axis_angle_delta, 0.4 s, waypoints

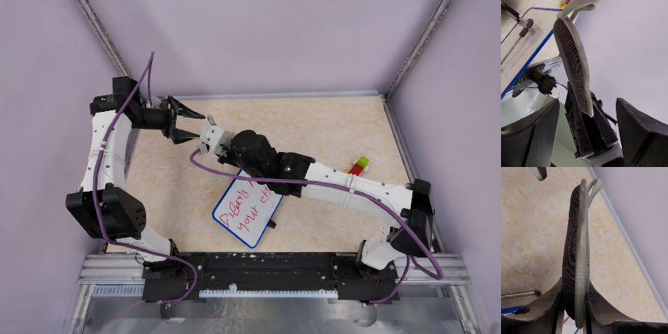R 291 90 292, 74 56 -37, 66 -52 55, 12. L 336 193 319, 31 -82 -48, 51 -28 81, 56. Camera -108 19 861, 49 4 -87, 0 -100 -4

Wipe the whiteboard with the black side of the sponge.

right position: 0.4 -0.2 0.1; rotation: -0.77 -0.57 0.29 19.3; gripper: 0.0
left position: 2.0 -2.2 -3.7; rotation: 0.53 0.72 0.45 4.9; gripper: 4.6
